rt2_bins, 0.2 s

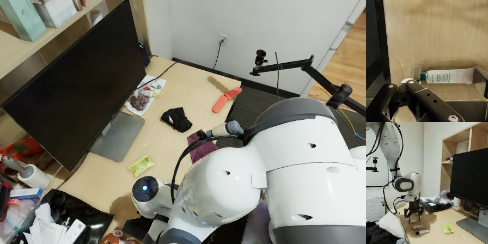R 435 134 12, -3 0 -100, 100 1 -3, 71. Camera 279 276 921, 23 -52 -82, -91 -40 0

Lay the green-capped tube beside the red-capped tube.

0 125 128 127 127 128 128 149
